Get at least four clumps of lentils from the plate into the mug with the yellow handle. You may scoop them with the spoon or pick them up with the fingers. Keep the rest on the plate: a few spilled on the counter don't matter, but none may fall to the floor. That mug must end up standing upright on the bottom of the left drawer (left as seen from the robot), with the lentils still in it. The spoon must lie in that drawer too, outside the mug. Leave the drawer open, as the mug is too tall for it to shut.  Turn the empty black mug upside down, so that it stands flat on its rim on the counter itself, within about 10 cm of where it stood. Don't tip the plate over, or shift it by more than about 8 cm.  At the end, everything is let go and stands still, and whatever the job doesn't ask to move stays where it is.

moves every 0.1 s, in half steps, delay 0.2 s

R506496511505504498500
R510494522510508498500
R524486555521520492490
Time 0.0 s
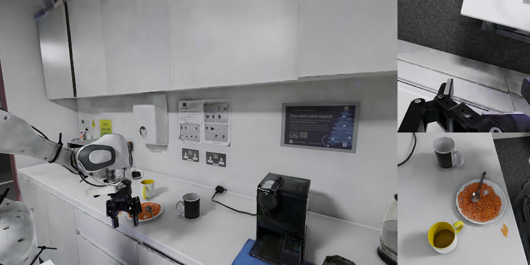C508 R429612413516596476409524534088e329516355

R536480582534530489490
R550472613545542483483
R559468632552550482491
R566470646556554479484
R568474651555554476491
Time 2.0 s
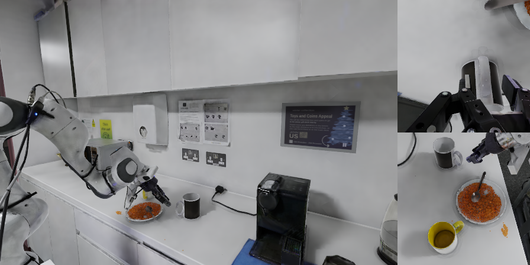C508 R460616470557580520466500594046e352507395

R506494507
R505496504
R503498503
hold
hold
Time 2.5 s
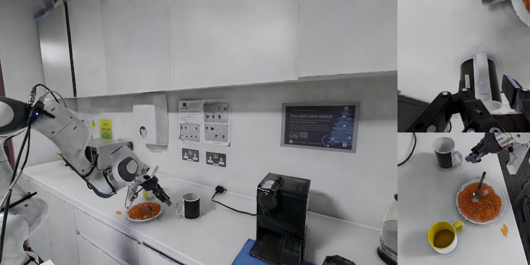C508 R461616471558579520467500594046e353507395

hold
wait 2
R504506502
R509512504
R518526508500496500500
R527538512
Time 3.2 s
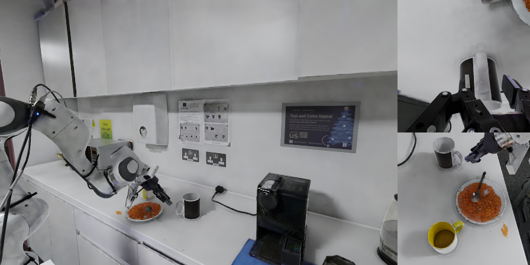C508 R461616471558579520467500594046e354507395

R537550519502494501500
R544558524503494503500
R545554527505496504500
R545552527505498504500
R536540523503500503495
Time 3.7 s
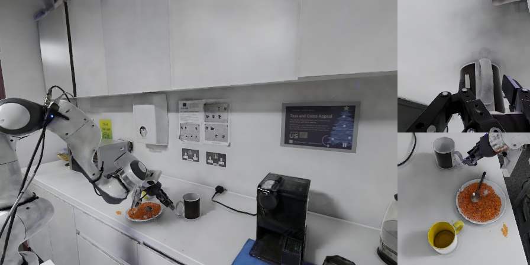C508 R465623472558578522463502593046e364508397

R526530520501502503495
R517516516500502500482
R509508509498502499486
R505502504497502497471
R502498501497502497480
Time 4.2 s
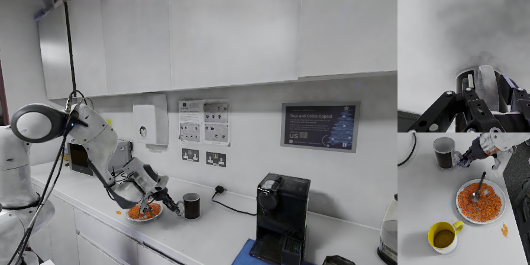C508 R470629475556579524463498593034e379511395

R501490498495500498474
R501484498494500499481
R502474496493496501484
R503466493492492503483
R501464487489490504483
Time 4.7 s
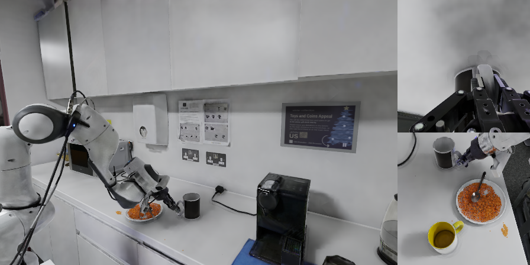C508 R471629476555580524463497593017e380511395

R501462483489486504490
R498464479489484504490
R498466479489484504490
R499466478489482506490
R499466478487480505490
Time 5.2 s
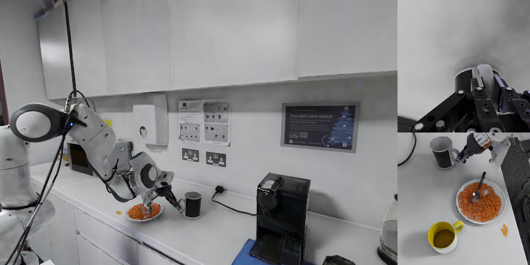C508 R472626477548585524458498591017e377510395

R500462476482474511490
R502456472477468516490
R510446472473458525490
R514440473468450532490
R522436479463444538490
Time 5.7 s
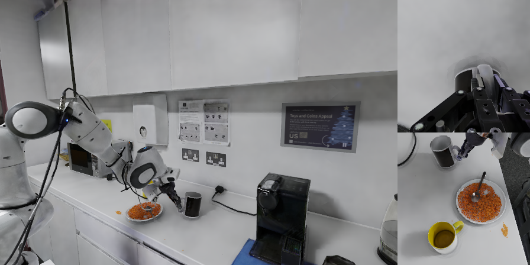C508 R472624473536591522447500585017e372509397

R528436486461440542490
R535442500459438543490
R541452505457436542490
R546464514451436540490
R547472521450436539490
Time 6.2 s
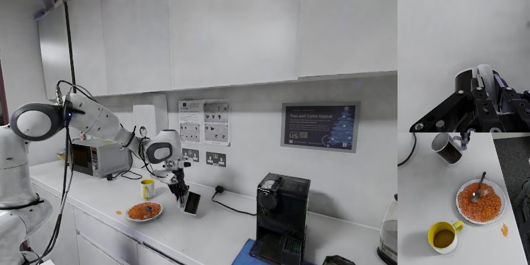C508 R474613467509600502422506563017e378511397

R547478528447438535490
R543480535445438530490
R540484538445440526490
R533484539444442523490
R526484540444444517490
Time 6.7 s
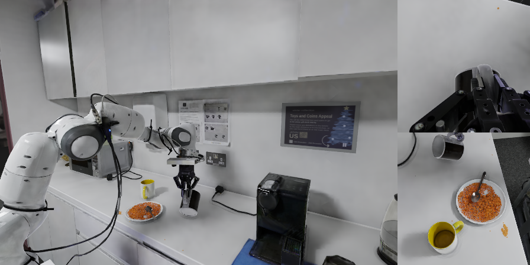C508 R481608467497594466404506527017e401524405

R521484540445448515490
R513486539449452510490
R508488536453454507490
R504494530460460506490
R502496525464466506490
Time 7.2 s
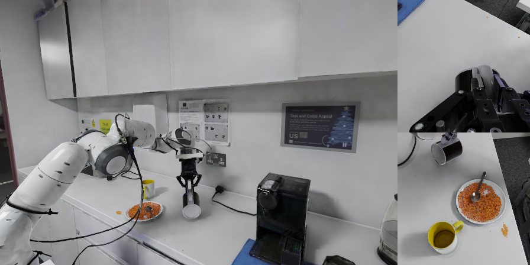C508 R485608473508576436400505493017e409541423

R500498515472474505490
R498500510478480505490
R498502505485486504490
R497502501489490506490
R496506500492492507490
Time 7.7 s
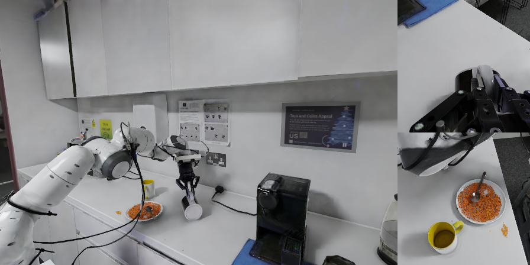C508 R486611477520564426403503477017e407548432

R496508498493494506490
R496510500495494506490
R496510500495494506490
R496510500495494506514
R495510502497494507500
R495510502507494510511
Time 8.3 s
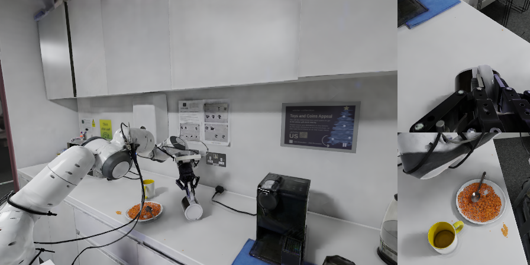C508 R486611477521563425403503476017e407548433

R493510506518494513500
R490508507538494517500
R488500503555496520500
R483490499566496523500
R476484496571498523500
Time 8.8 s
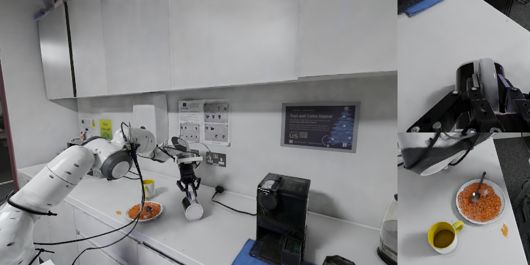C508 R488615479520570432404501474027e408546429

R470484493573496522500
R465488495573496522500
R460492495572496521500
R460496495572498521500
R460496497571498519500
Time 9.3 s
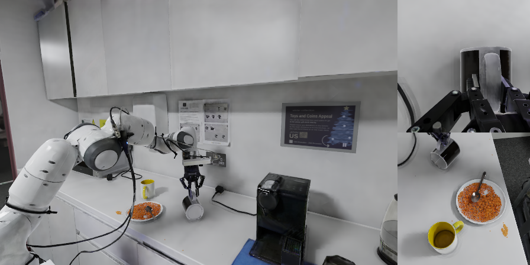C508 R490614481507596472403500474027e408531410

R461496498571498519500
R463496499571498519500
R466494502571498517500
R471494502566498514500
R472494503560500514500
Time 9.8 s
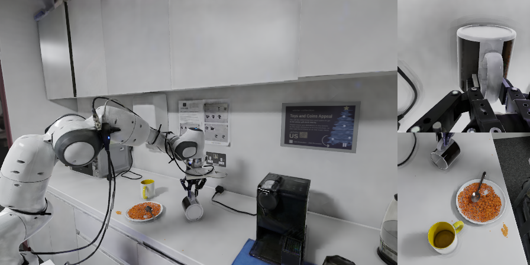C508 R488614482493598519404498474027e404523393

R474494504546500510500
R476494509534500507500
R479494512521498503500
R480494515513498501500
R484492517509498500500
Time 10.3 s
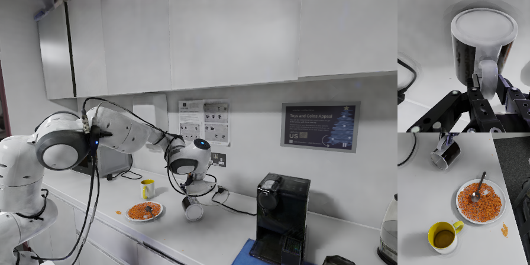C508 R486614481485586549404499474027e403521383

R484492515507498499500
R486492511
R489494506
R493496501
R496498498
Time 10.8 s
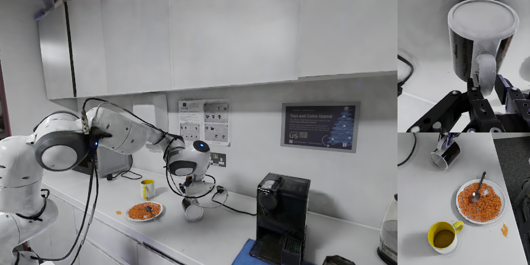C508 R485613483485584553404499473027e403521382

R497498497
R497498497
R497498497
hold
hold
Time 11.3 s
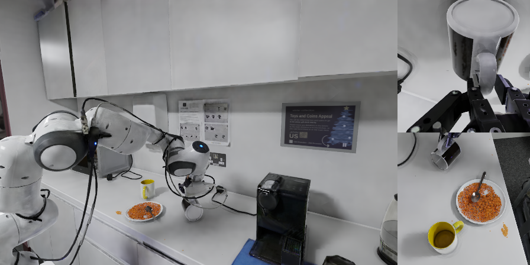C508 R484613483485583553404500472027e402521382

hold
hold
hold
hold
R502502501499500502495
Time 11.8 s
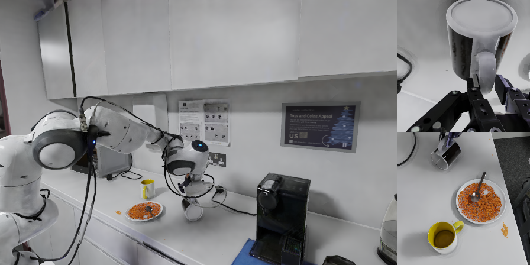C508 R484612483485584553404500472027e401520383

R502502501499500502495
R502502501499500502483
R502502501499500502487
R502498501497500501481
R501494503497500501484
R498486505488496497483
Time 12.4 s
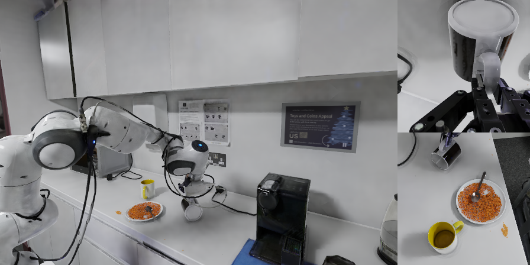C508 R484613483485584553404500472017e401520383

R496478509479492493483
R490472517460484486490
R486468522445480480490
R482472525434476472490
R484478526427474467490
